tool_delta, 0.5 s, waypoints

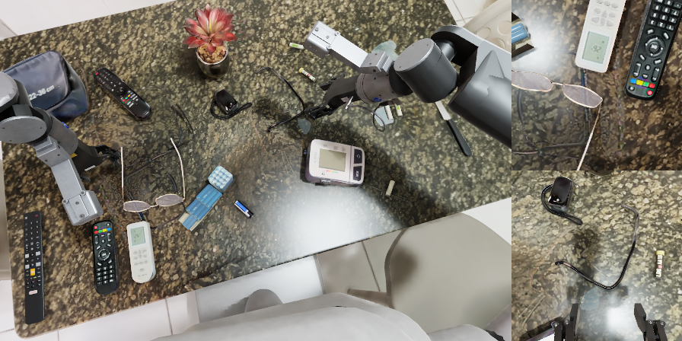R 138 637 342, -42 86 27, 55 0 84, 62. L -328 670 193, 1 100 -2, -88 0 -48, 62. Camera 748, 0 96 27, 100 0 0

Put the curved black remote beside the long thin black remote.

R500500500500500500499 L314400493497478462500
